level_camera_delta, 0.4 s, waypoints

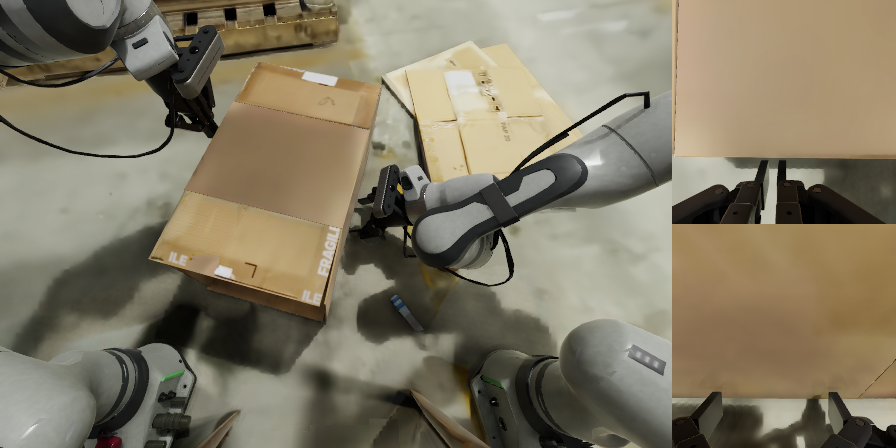R 55 689 326, -71 68 19, 26 0 97, 88. L -249 463 414, 19 98 -5, -25 0 -97, 11. Camera 709, 1 91 41, 100 -1 0

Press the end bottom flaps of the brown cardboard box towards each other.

R533454537506499523499 L490539517487500446559
